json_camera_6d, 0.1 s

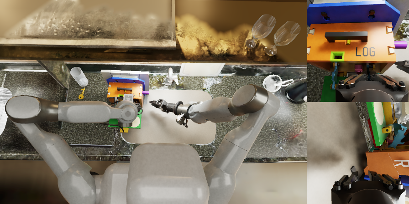R -9 8 1213, -77 -16 62, -45 -54 -70, 27. L -110 12 1124, -1 -13 99, 100 4 2, 6. Camera 1217, 1 -33 -94
{"right": {"position": [-0.009, 0.008, 1.213], "rotation": [-0.448, 0.824, -0.348, -0.455, -0.545, -0.705], "gripper": 0.027}, "left": {"position": [-0.110, 0.012, 1.124], "rotation": [0.046, -0.990, -0.132, 0.999, 0.044, 0.021], "gripper": 0.006}}

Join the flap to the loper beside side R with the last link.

{"right": {"position": [-0.009, 0.009, 1.213], "rotation": [-0.447, 0.824, -0.348, -0.455, -0.544, -0.705], "gripper": 0.028}, "left": {"position": [-0.109, 0.012, 1.124], "rotation": [0.047, -0.990, -0.130, 0.999, 0.045, 0.021], "gripper": 0.000}}
